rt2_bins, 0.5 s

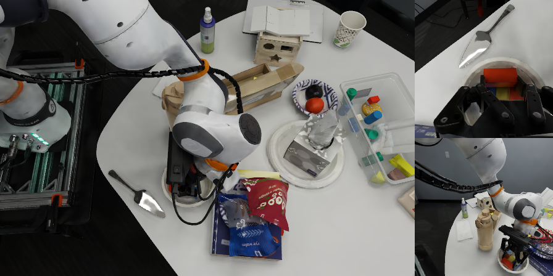R 398 -204 55, -52 -3 -85, 5 100 -6, 57. Camera 468 -476 909, 3 43 -90, 100 -6 0

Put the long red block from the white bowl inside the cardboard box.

0 128 129 135 128 128 128 148
